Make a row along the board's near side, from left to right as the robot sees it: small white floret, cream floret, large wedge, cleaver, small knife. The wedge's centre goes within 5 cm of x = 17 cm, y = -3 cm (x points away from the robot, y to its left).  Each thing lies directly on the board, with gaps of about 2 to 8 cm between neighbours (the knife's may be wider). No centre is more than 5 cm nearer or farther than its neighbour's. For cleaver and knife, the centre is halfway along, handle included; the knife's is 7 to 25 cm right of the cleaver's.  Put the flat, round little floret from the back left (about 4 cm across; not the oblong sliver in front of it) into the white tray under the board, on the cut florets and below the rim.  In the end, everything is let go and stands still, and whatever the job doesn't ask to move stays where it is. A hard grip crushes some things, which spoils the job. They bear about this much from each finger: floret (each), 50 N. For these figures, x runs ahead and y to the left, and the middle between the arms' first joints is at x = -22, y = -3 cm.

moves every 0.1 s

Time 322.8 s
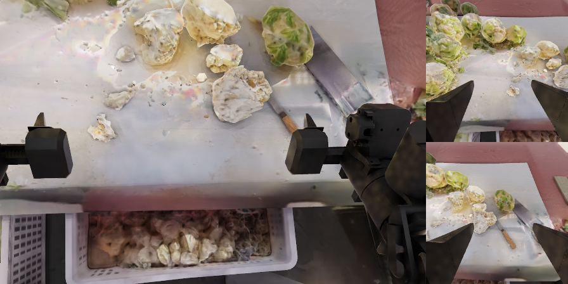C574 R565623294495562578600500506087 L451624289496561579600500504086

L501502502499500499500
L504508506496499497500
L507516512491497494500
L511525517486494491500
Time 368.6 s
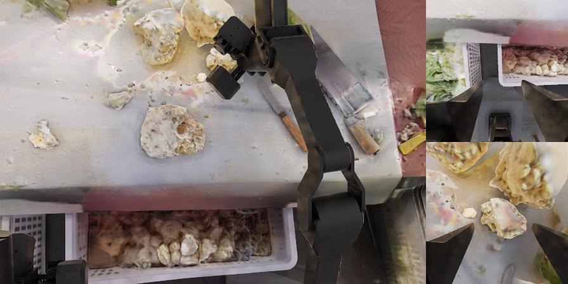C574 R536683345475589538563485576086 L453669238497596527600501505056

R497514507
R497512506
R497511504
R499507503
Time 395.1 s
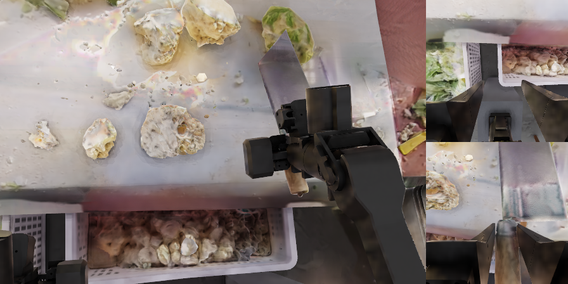C574 R555658289496594533599499515024 L453669238498596527600501505056

R474503483503507501490
R480503486503506501490
R486502489503505501490
R492501494502503501490
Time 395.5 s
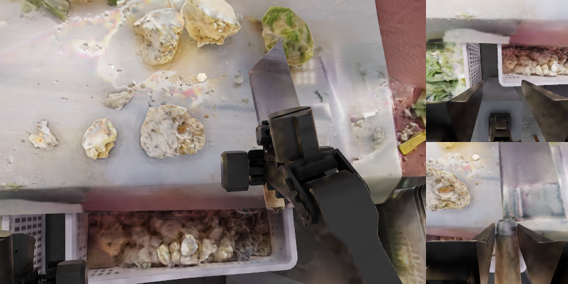C574 R547659284497593537600500508024 L453669238498596527600501505056

R497501497
hold
hold
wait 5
R500504502
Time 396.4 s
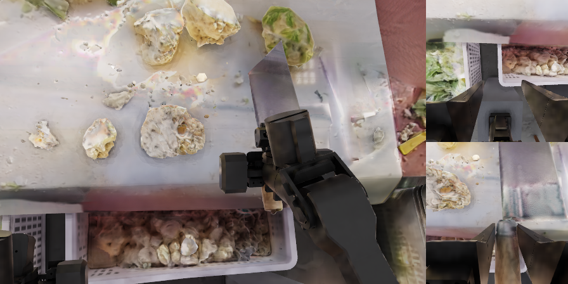C574 R547659284497592538600500507024 L453669238498596527600501505056

R496515506
R492530511500498500490
R489541512
R489548510500497500490
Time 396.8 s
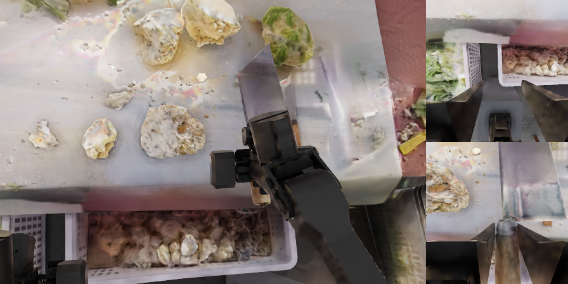C574 R544672287496592538600500509024 L453669238498596527600501505056

R489549507
R492545504500497500490
R494536501
R497522499
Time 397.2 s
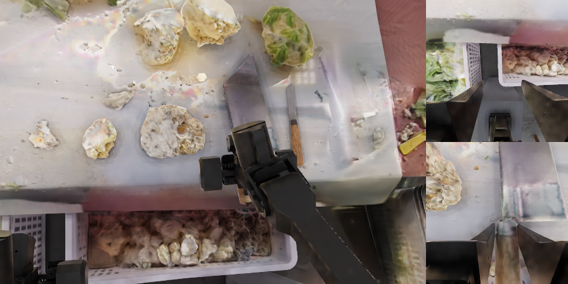C574 R541688288495592538599500512024 L453669238498596527600501505056

R498509500
R499502500
hold
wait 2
R500506500
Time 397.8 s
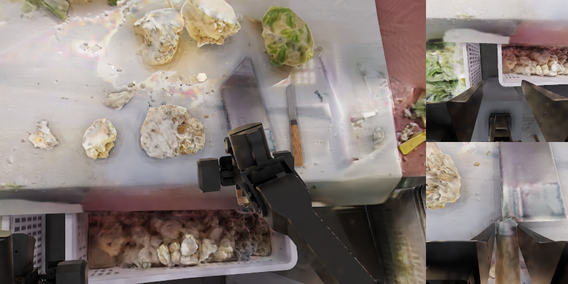C574 R541689288495592538599500513024 L453669238498596527600501505056

R500511500
R501511500
R500507500
R500506499
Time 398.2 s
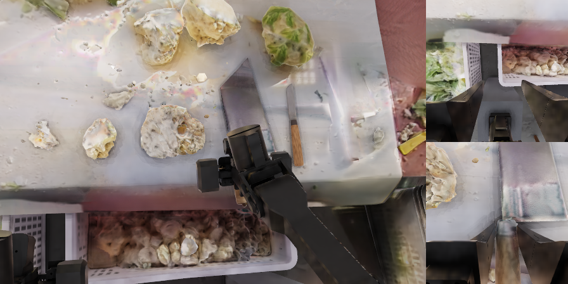C574 R540692289495592539599500513024 L453669238498596527600501505056

R501506499
R501507499
R500505498499499500527
R500503498499499500528
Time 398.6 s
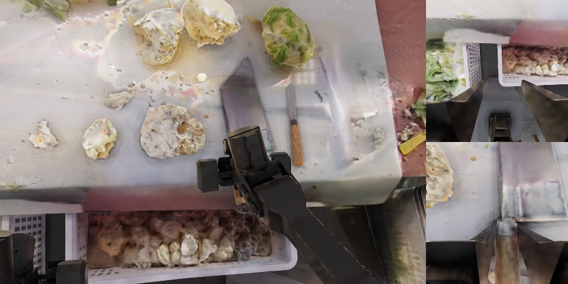C574 R541694289495592539599500512035 L453669238498596527600501505056

R500501499500500500525
R500502498499500500505
hold
R500502498
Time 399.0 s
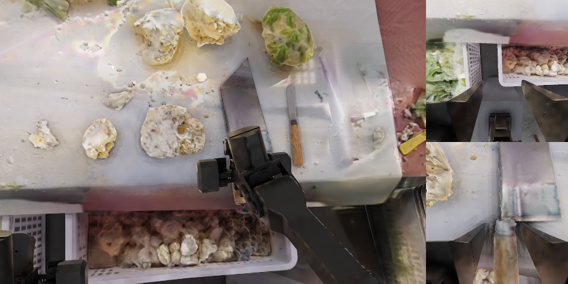C574 R541694289495592539599500513050 L453669238498596527600501505056

hold
hold
R500495497
R500489495
R500486494
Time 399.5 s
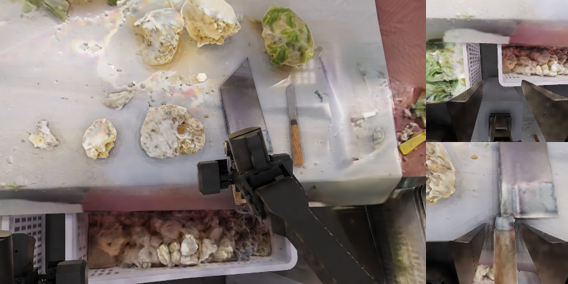C574 R541691287495592538599500513050 L453669238498596527600501505056

R501490495
R501490496
R501488495
R500486494
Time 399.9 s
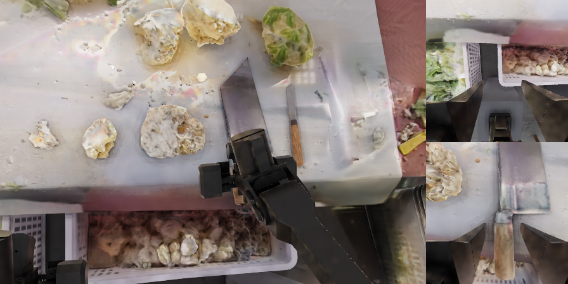C574 R541687285495592538599500513050 L453669238498596527600501505056

R500490496
R500495498
hold
hold
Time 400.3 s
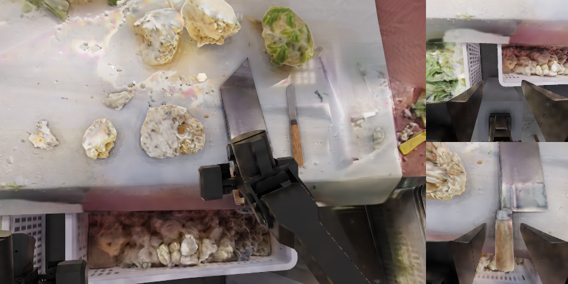C574 R541685284495592538599500513050 L453669238498596527600501505056

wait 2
R506489504502501500500
R521463510505502502500
R539433512510502503500
R550417504513502502500
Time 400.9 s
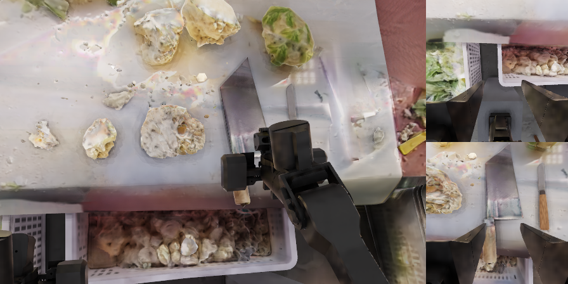C574 R552667288494588547599502510050 L453669238498596527600501505056

R547423493513502500500
R532447489509502499500
R513478494503501500500
R503496499
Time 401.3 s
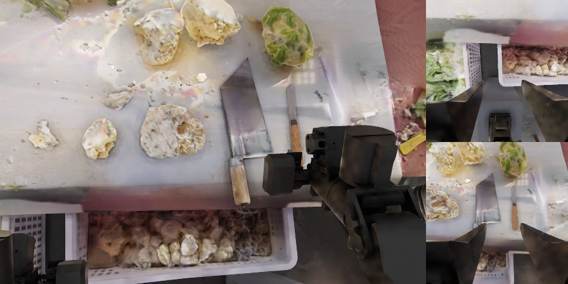C574 R562649286495583556600501508050 L453669238498596527600501505056

hold
hold
hold
hold
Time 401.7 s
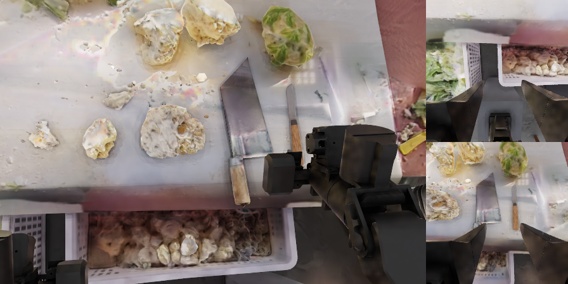C574 R562650286494583556600501508050 L453669238498596527600501505056

hold
hold
hold
hold
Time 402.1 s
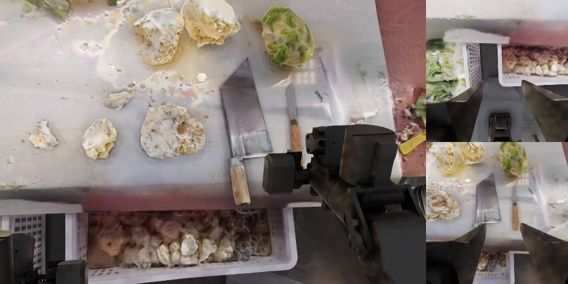C574 R562650286494583555600501508050 L453669238498596527600501505056

hold
hold
hold
hold
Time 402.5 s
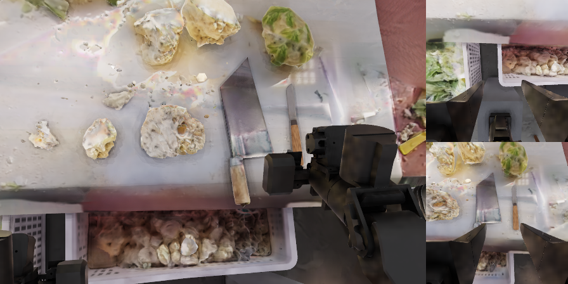C574 R562650286494583555600501508050 L453669238498596527600501505056

done
